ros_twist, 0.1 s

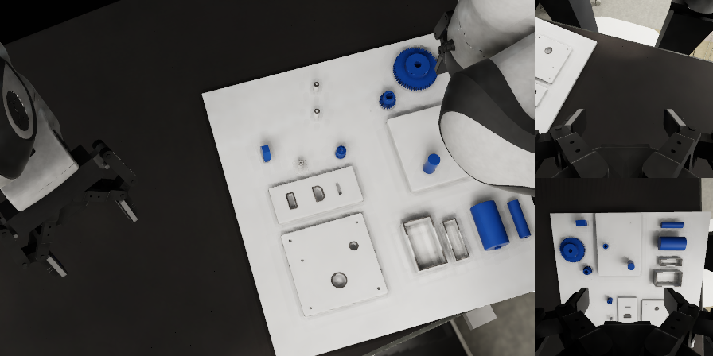R 391 -303 209, 0 -2 -100, -99 16 0, 85. L 421 119 189, -46 -12 -88, -26 97 0, 85. Camera 168 33 1017, 28 -13 -95, -42 -91 0

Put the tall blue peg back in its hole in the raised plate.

finished: true
